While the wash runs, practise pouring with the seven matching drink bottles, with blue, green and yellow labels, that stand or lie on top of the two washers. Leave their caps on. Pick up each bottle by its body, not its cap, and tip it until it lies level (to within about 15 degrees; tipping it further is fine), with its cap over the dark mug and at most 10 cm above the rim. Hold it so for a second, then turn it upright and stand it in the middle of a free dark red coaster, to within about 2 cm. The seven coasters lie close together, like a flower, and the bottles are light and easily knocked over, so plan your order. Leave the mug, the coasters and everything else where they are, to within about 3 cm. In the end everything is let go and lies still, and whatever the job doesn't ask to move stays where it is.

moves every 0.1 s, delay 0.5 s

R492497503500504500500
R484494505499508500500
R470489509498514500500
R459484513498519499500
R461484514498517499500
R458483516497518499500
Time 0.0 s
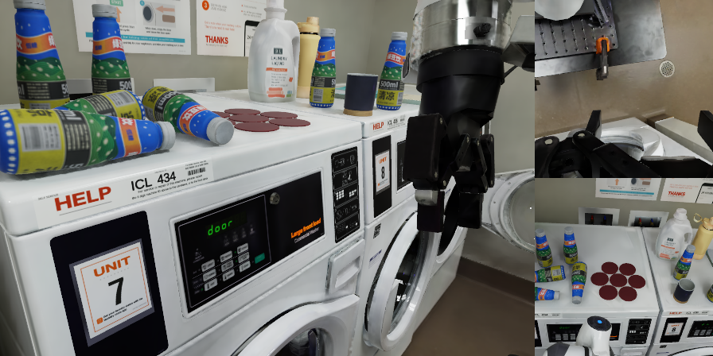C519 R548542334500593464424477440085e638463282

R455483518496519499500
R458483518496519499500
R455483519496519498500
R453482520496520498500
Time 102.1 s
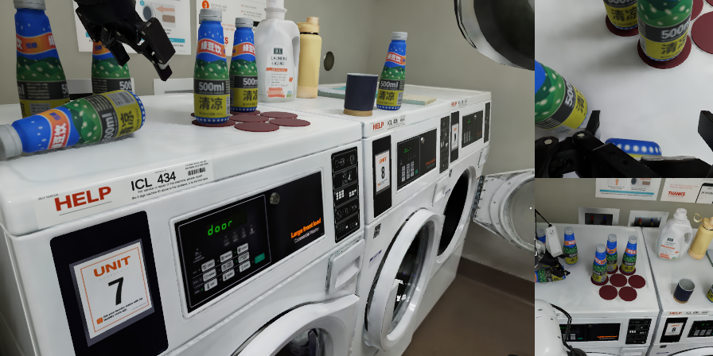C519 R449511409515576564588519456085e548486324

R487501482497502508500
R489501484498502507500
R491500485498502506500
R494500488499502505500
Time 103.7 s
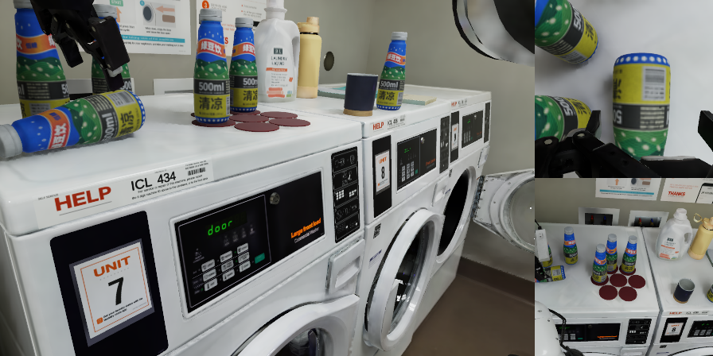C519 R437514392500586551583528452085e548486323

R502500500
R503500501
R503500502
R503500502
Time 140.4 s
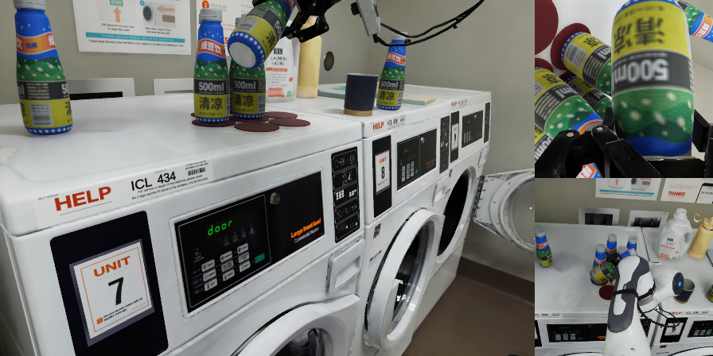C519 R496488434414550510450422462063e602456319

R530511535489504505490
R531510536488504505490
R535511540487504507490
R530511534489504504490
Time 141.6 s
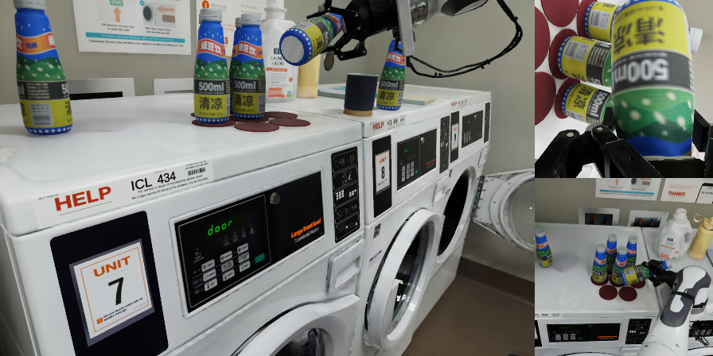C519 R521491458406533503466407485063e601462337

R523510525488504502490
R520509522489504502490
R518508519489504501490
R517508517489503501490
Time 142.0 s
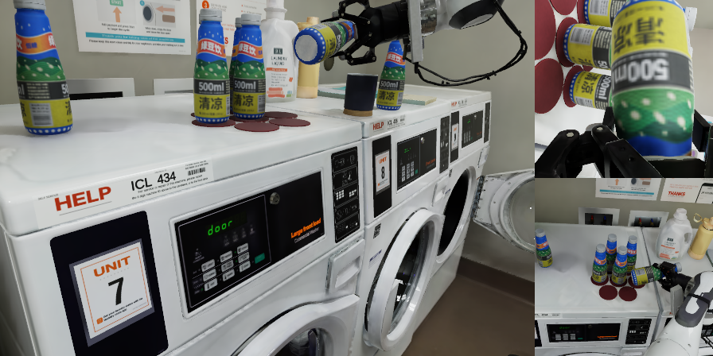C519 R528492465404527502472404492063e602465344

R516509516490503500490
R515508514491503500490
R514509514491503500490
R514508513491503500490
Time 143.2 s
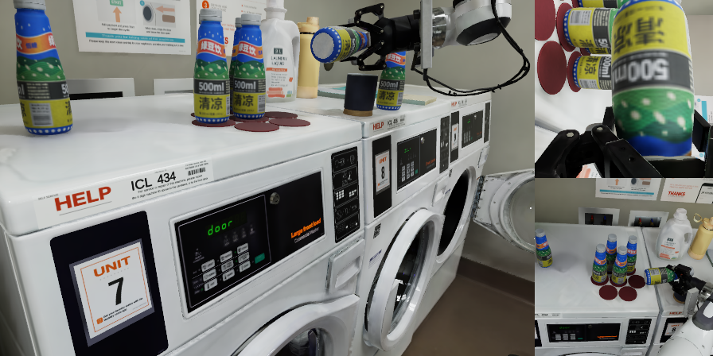C519 R537494475402520501480402501063e604472354

R505506504495502499490
R502504502497501499490
R500502500
hold
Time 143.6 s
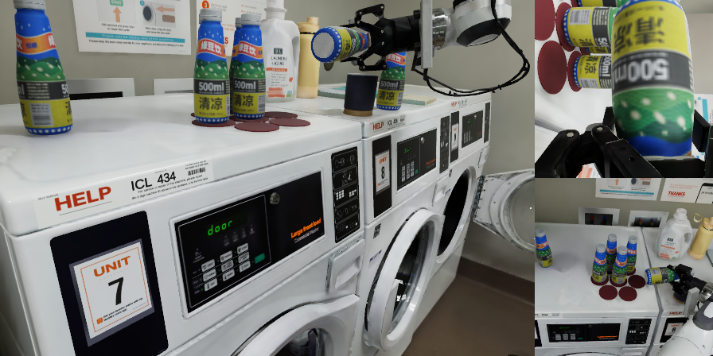C519 R538494475402520501481402504063e604473355

hold
hold
hold
hold
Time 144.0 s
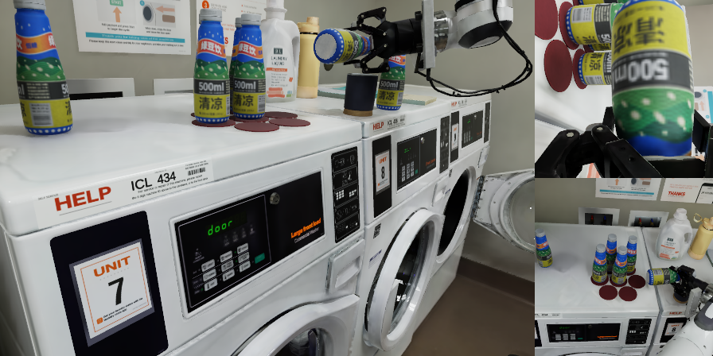C519 R540496477402520502480402509063e604473356

hold
hold
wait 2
R496499497504500498490
R493499495507500496490
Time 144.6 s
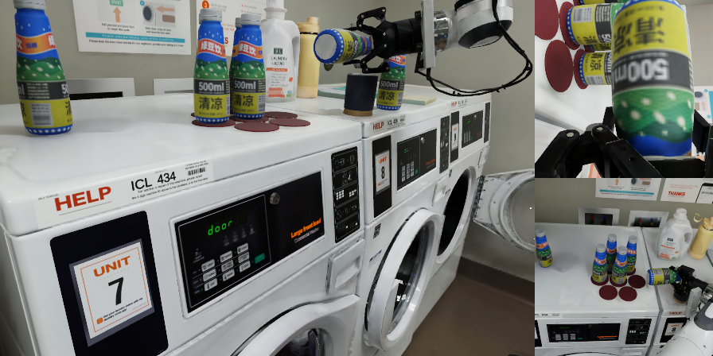C519 R540496477402521502480403509063e604473356

R486499492513500492490
R481498492518500489490
R478499492522499487490
R478501492524499487490
R480504493525498487490
R482507494526498487490
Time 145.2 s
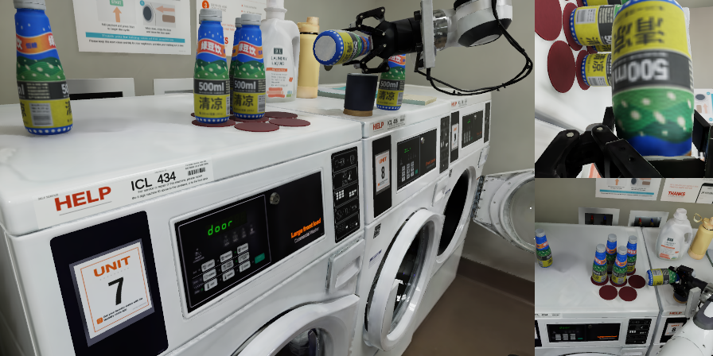C519 R539496476403523501477403506063e604473355

R483509494526497487490
R483509494526497486490
R483509494525497486490
R483509495525497486490
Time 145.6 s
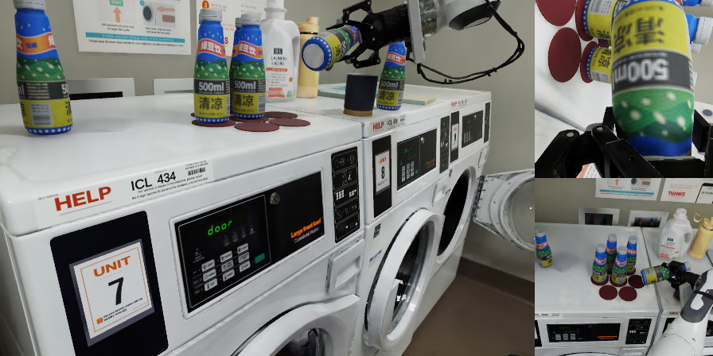C519 R532495475406535505465407487063e601470352

R483509495525496486490
R483509495525495486490
R483510495525495486490
R483510495525495486490
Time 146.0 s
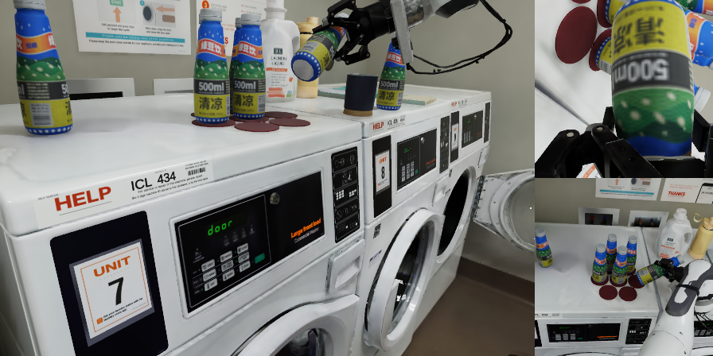C519 R525496475412546512453419464063e598468348

R483510494525495486490
R483511493525494486490
R482511492525494485490
R482512492525494485490
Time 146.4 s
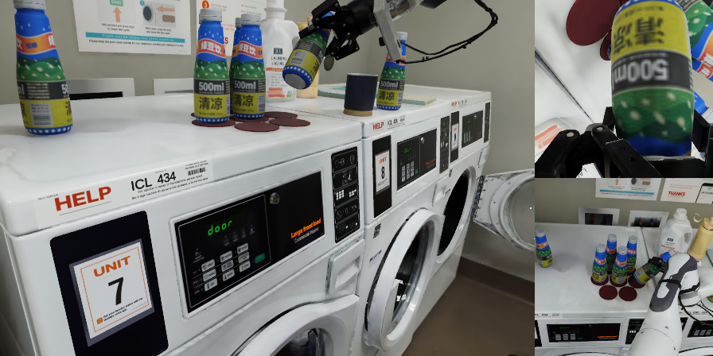C519 R519497476418554521445437445063e595466344

R482512492523495485490
R483512491521495486490
R487514491518495488490
R490516491515496490490
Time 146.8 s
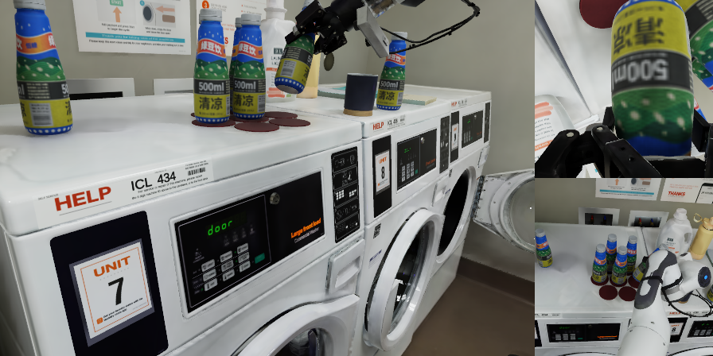C519 R512498477425559531440460430063e592465341

R496518492511497492490
R500519492508498494490
R503519492505498496490
R505518493504498497490
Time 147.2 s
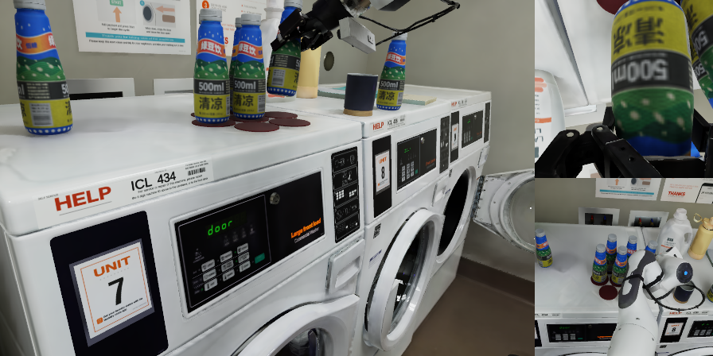C519 R505500477432561541439485422063e590465339

R506514493503498498490
R505513493503499499490
R504512493
R503512493
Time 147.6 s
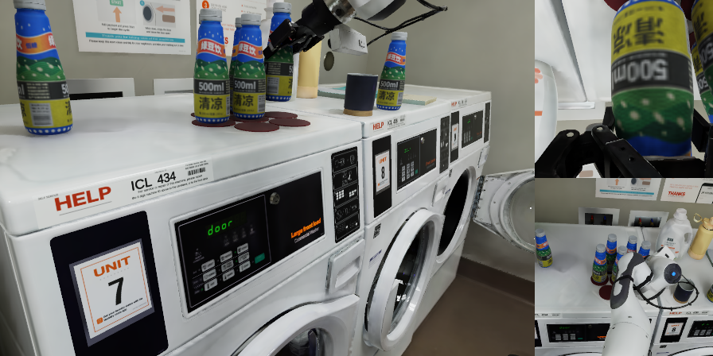C519 R501503476435561546440496420063e588465338

R503512493
R503511493
R503510493
R503509493
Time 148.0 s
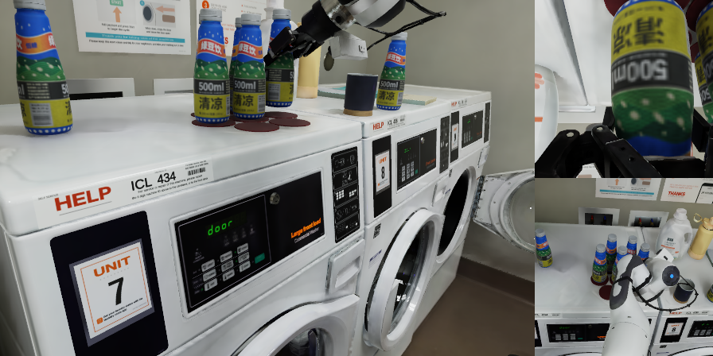C519 R502506476436561546440498420063e588465338

R503509494
R503507494
R503506494
R503506494
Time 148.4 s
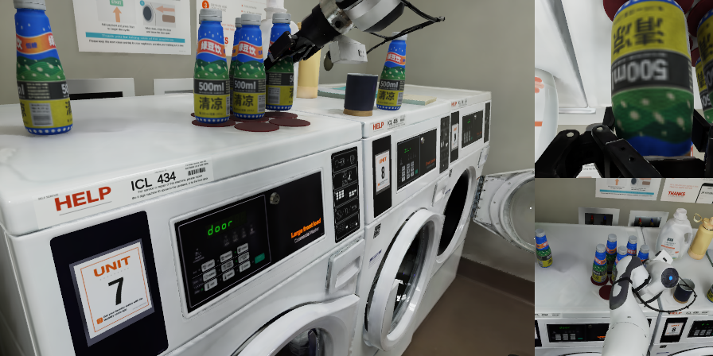C519 R502508476436561547440499420063e588465338

R503506494
R503505494
R503502495
R502500496
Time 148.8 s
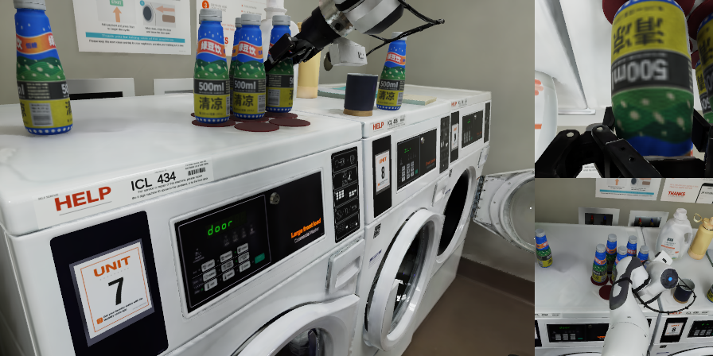C519 R502509476436561547440499420063e588465338

R502500497
hold
hold
hold
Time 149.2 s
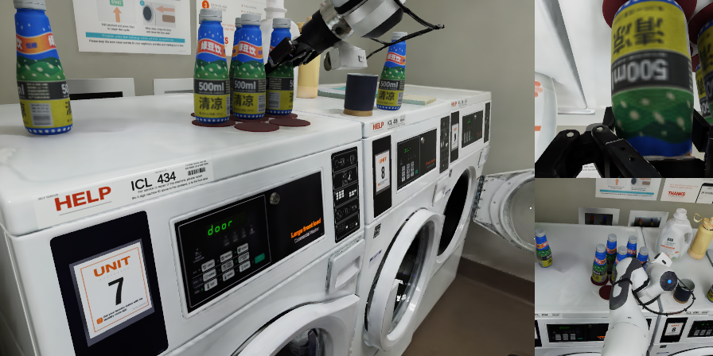C519 R502511475436560547441500419063e588465337

hold
hold
R499500502499500500522
R499500502499500500522
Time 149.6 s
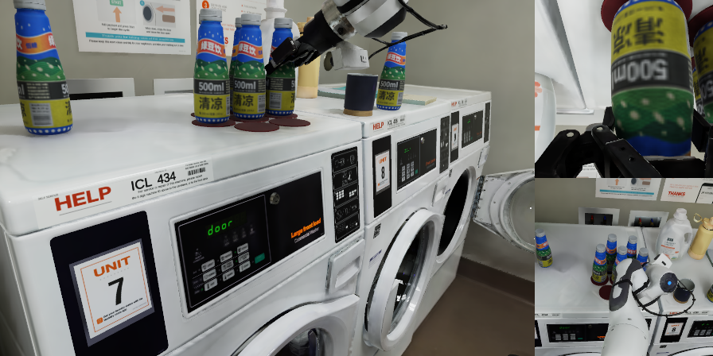C519 R503511474435560547441500419063e589464336

R499500502499500500522
R499500502499500500516
R499500502499500500507
hold
hold
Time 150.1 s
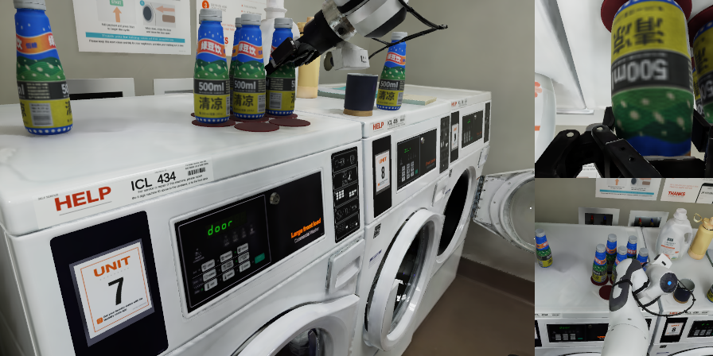C519 R503511474435560547441500419066e589464336

hold
hold
hold
R500501502
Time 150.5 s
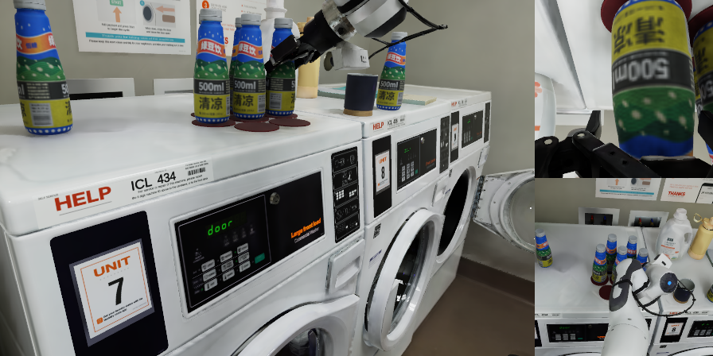C519 R503511474435560547441500419085e589464336

R500501502
R507499498
R513497494
R524493490500501499500
R533489486500502499500
R543486485500503499500
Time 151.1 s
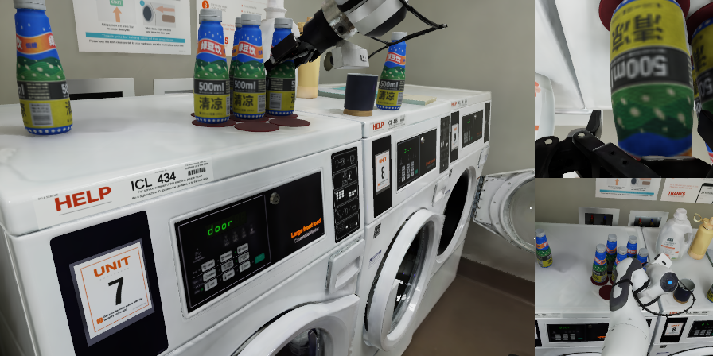C519 R503510474435560546441499419085e589464336

R550486485500505499500
R553487489499506499500
R554489492499507498500
R551492494499508498500
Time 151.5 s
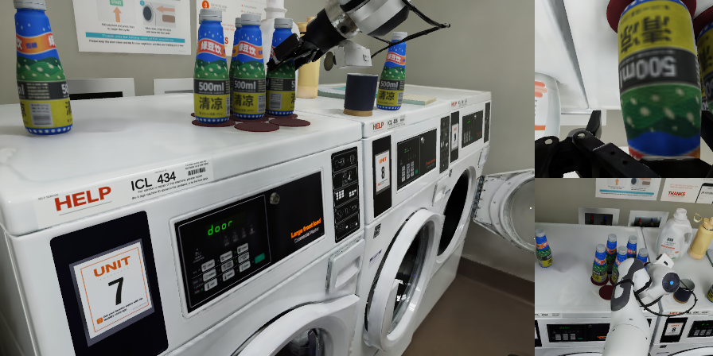C519 R505509475436560547440499420085e590464336

R549494498499509498500
R547495501498509499500
R547494504499510499500
R547495507499510499500
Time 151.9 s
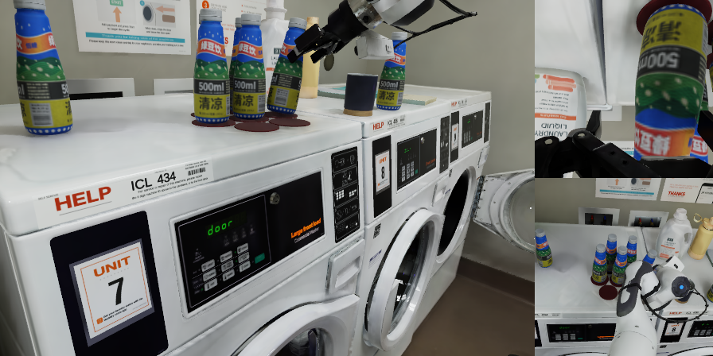C519 R518504477439560551436500423085e594461332

R547495509499510498500
R546495511500511499500
R544495514500511499500
R543495517501511499500
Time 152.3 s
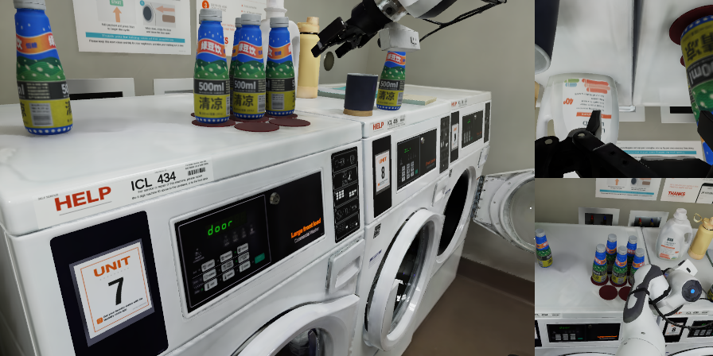C519 R532501480445561556429501430085e598460330

R543494521501511499500
R529496516501508499500
R529498519502508500500
R530500522502508500500
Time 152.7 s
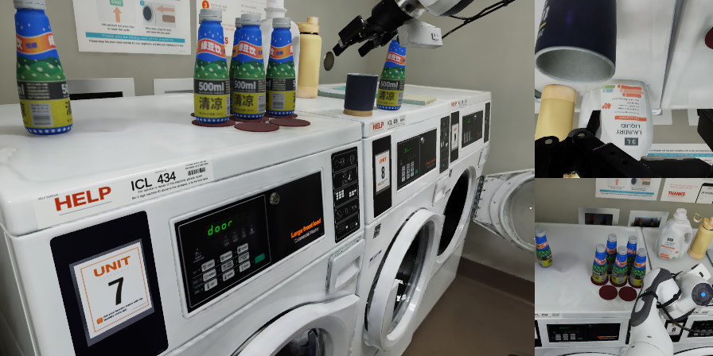C519 R546500485452563561422501438085e600459330

R537500526502509500500
R542500529502510500500
R543500530502510500500
R542501530502509500500
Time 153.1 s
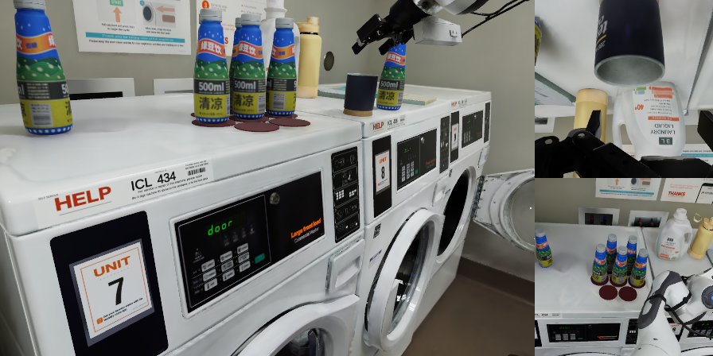C519 R559498490459564565416502445085e601460332

R540501529503508501500
R535501527503507502500
R530501523503506502500
R522500518503504501500
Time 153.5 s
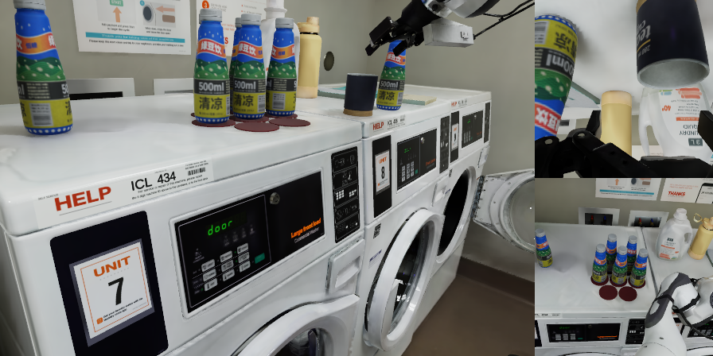C519 R570499496464564568412502452085e601461335

R518499515503503501500
R514498513503502501500
R513498512503502501500
R512498510503501501500
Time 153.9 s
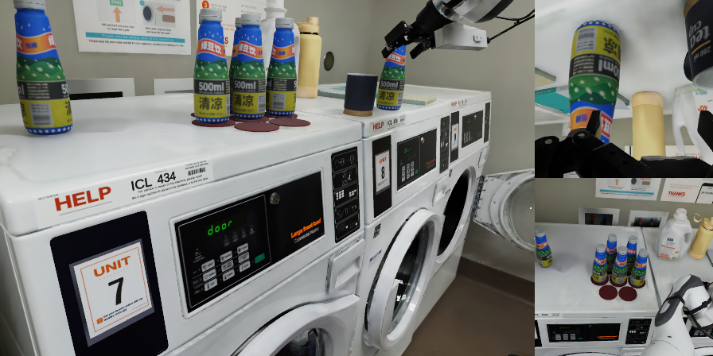C519 R582500503470563571408502460085e601463340

R511499509
R508499507
R508499507502500500500
R507499506
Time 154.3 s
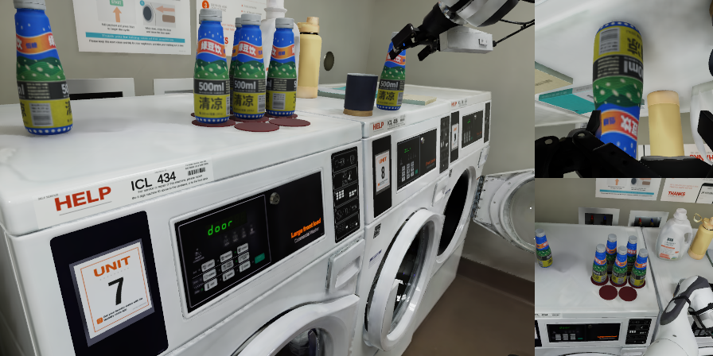C519 R588501507472563573407501464085e601465343

R508498506
R506498505
R503498503
R501498502
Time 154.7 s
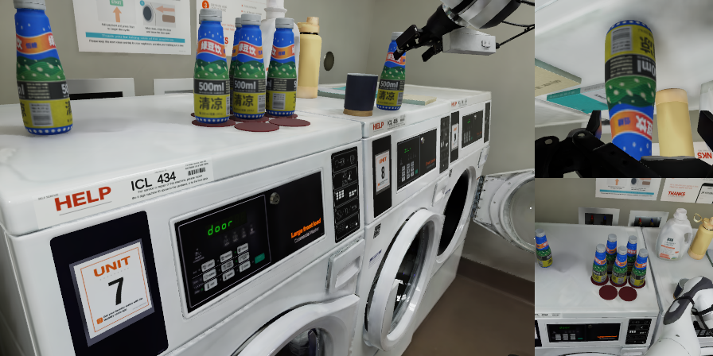C519 R591501509473562574406500466085e601466344

R500499502
R500499501
R497503509
R495507516502499499500
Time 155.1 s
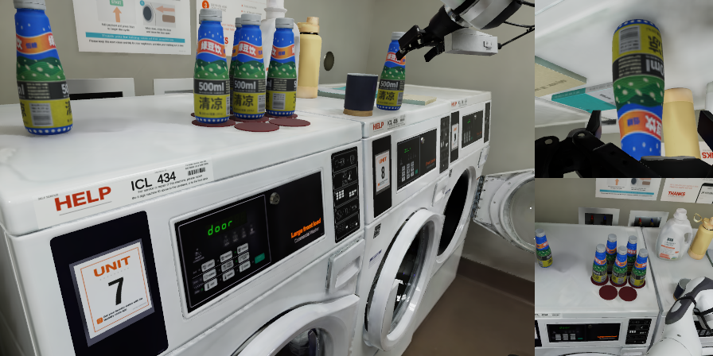C519 R593501510474562574406500467085e601466345

R491513528
R488518537
R488518541
R488517541
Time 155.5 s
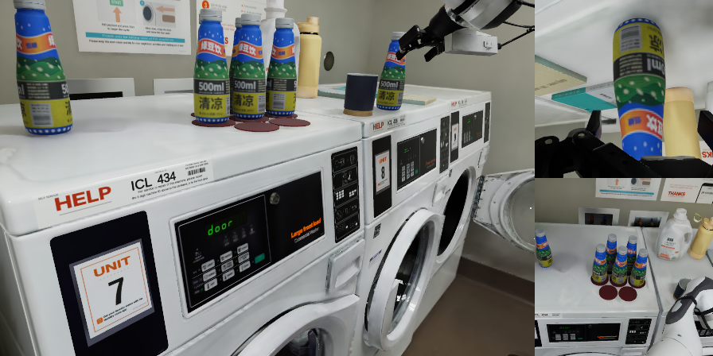C519 R593501510474562574406500467085e601467346

R491512535
R492507529
R494503522
R495500517501501503500
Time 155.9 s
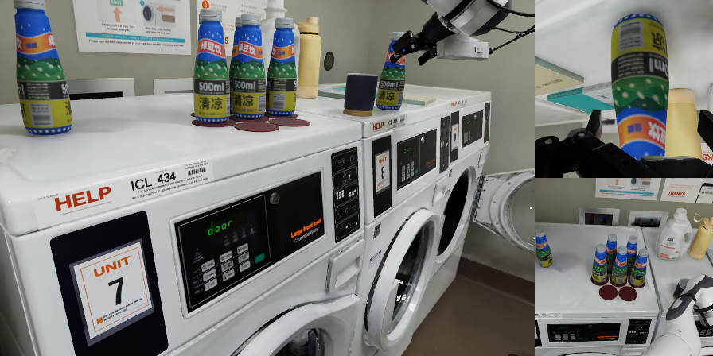C519 R591504516474561574406501466085e599470351

R497497511501501503500
R498496507501501503500
R499496504
R498496502
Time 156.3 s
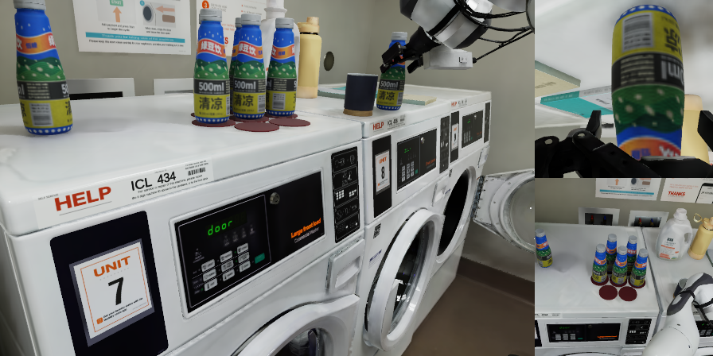C519 R588510525474562574406503465085e597478360

R498496501
R498497501
R499497501
hold
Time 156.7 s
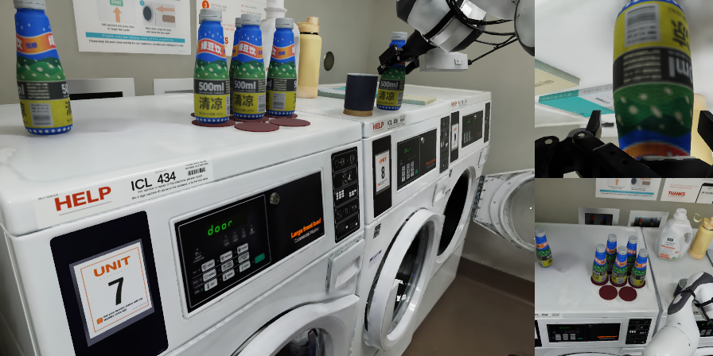C519 R588511528474561575406503465085e597481363

hold
hold
R500500500500500500460
R500501500500500500460
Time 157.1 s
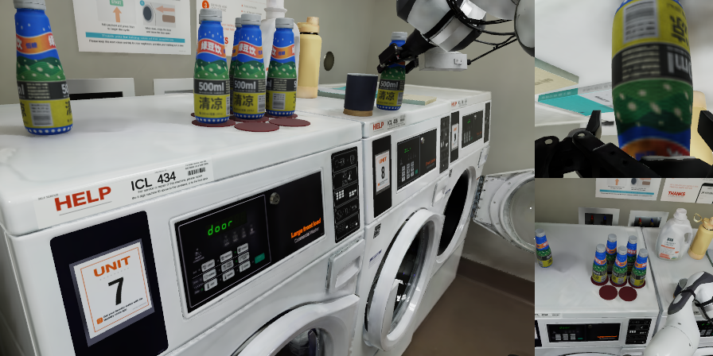C519 R587510528473560575406501465085e597481363

R500501500500500500460
R500500500500500500460
R500500500500500499460
R500501500500500499460
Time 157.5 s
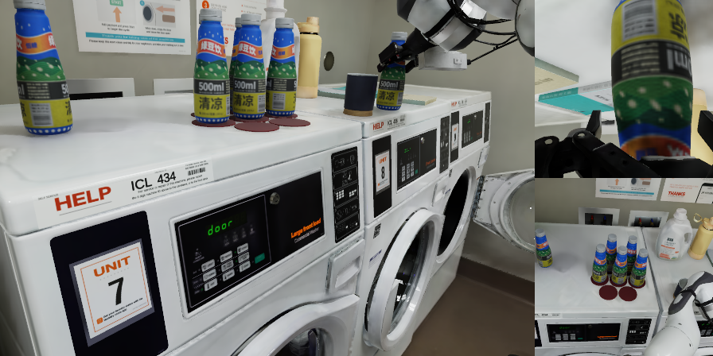C519 R587509528473560575406500466084e597481363

R500501500500500499460
R500501500500500499460
hold
hold
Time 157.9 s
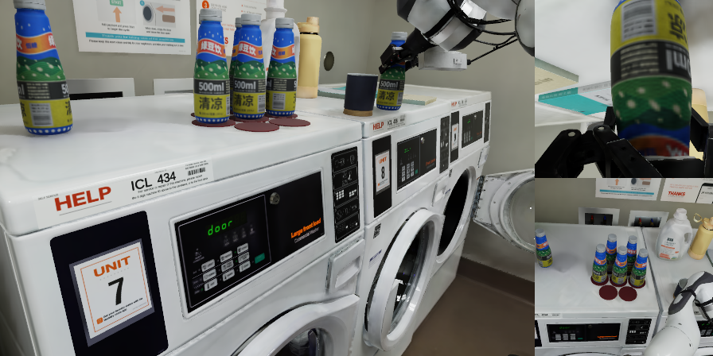C519 R587509528473560575406500466061e597481363

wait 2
R500495500
R500489500
R500479500
R501470500
R501474499
R502482499
R502492499
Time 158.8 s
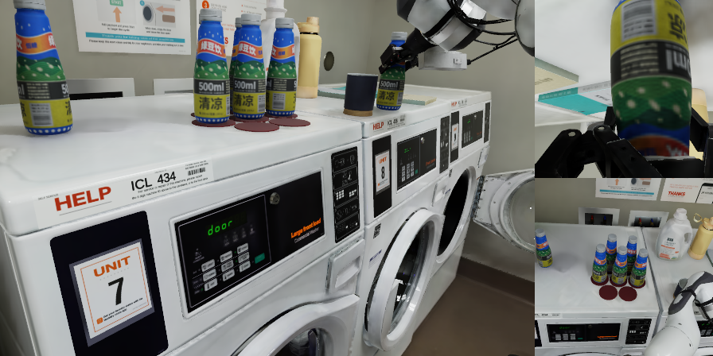C519 R587509528473560575406501466061e597481363

R502497499
R503498500
R502498500
R501498500
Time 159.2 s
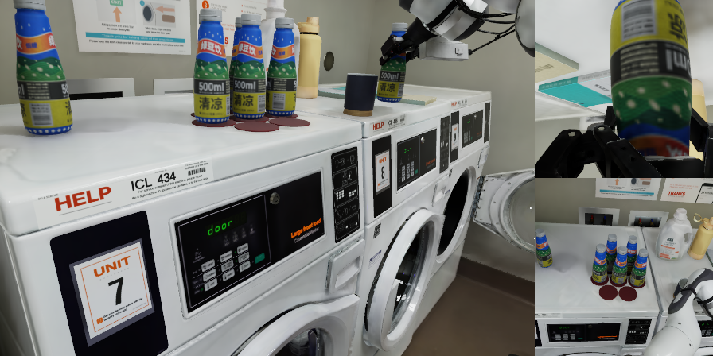C519 R587503528473560575406501465061e597481363

hold
hold
hold
hold
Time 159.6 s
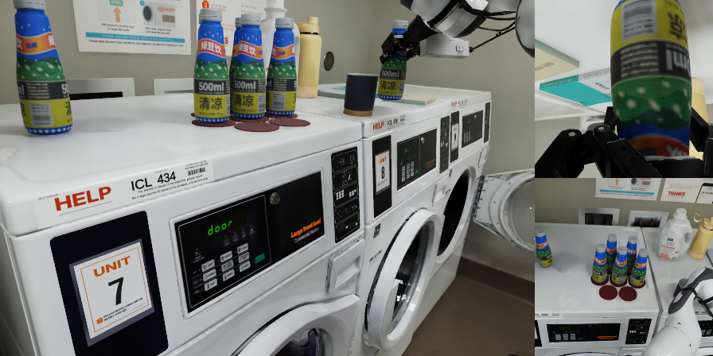C519 R587502528473560575406501466061e597481363

R500499492498500497490
R501498485497499494490
R501495473494498488490
R500492462491497484490
R500491454489496481490
R500492449488496480490
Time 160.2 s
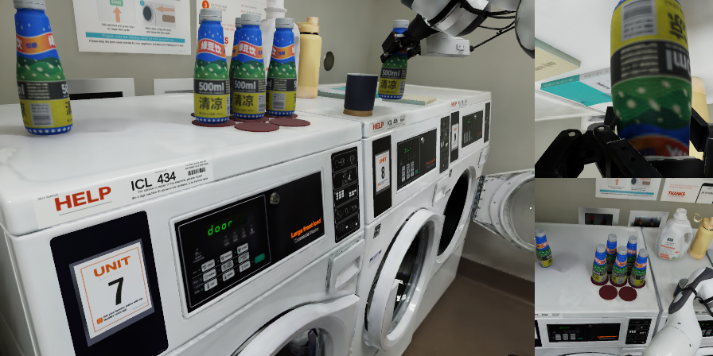C519 R587502528474561575406501466061e597481363

R500496449488497479490
R500499451489498479490
R499502454489498479490
R498504457489498478490
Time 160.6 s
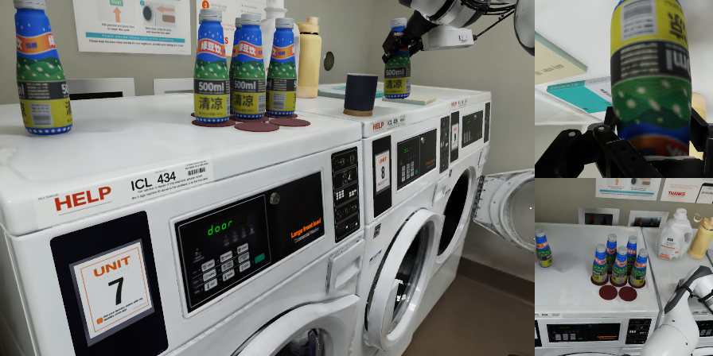C519 R588501524482568572407513464061e595480361

R497505460489498478490
R497505463490499478490
R496506466490499478490
R496506468490499478490
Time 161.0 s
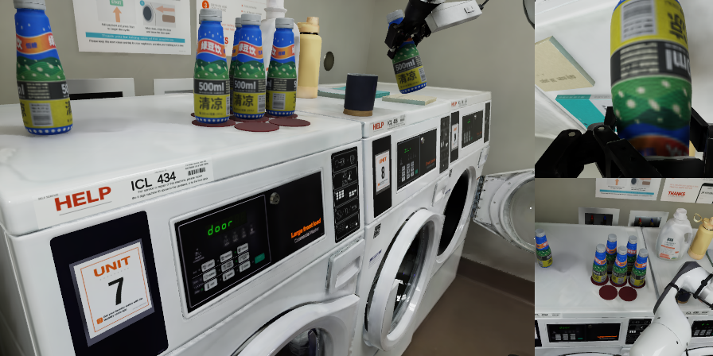C519 R588497513499577564414532461061e592475355

R496506471491499477490
R496506474491499477490
R495507478491500476490
R495509482491500476490
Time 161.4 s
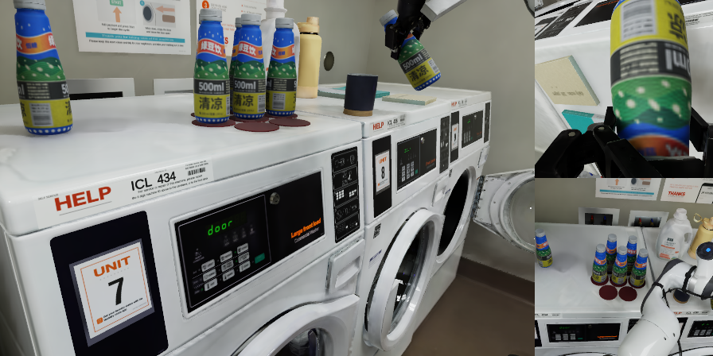C519 R587496504520580556424549458061e588473351

R495509486492501476490
R495507489493501477490
R496506492494501482490
R497506494494501482490
